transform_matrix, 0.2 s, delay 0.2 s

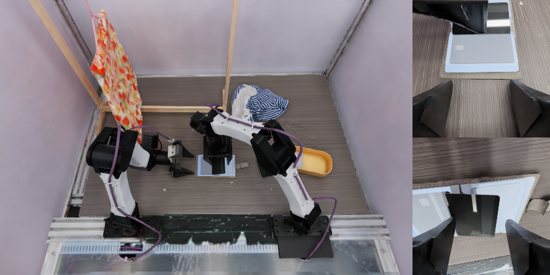R 254 -20 27, 0 -17 -99, -2 -99 17, 62. L 251 97 17, 0 -98 -21, -100 0 0, 71. Camera -169 20 968, 50 1 -87, -1 -100 -2
right matrix: 1.000 -0.021 0.000 0.254 -0.021 -0.986 -0.167 -0.020 0.004 0.167 -0.986 0.027; gripper: 0.062
left matrix: 0.000 -1.000 -0.004 0.251 -0.214 0.004 -0.977 0.097 0.977 0.001 -0.214 0.017; gripper: 0.071

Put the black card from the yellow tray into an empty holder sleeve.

right matrix: 1.000 -0.015 0.005 0.255 -0.015 -1.000 -0.027 -0.012 0.005 0.027 -1.000 0.033; gripper: 0.060
left matrix: -0.011 -1.000 -0.020 0.251 -0.196 0.022 -0.980 0.085 0.981 -0.007 -0.196 0.025; gripper: 0.070
